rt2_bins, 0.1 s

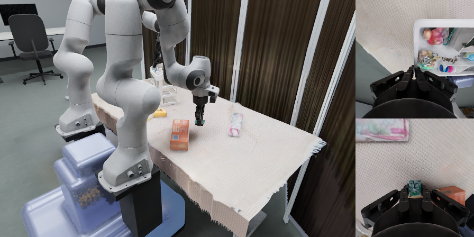R 409 -233 75, 3 -1 -100, -86 -50 -2, 31. L 561 337 221, -36 15 -92, -40 -92 1, 5. Camera -357 -892 650, 59 64 -49, 73 -68 0

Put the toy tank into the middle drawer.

0 130 142 135 127 127 133 255 128 128 128 128 128 128 255
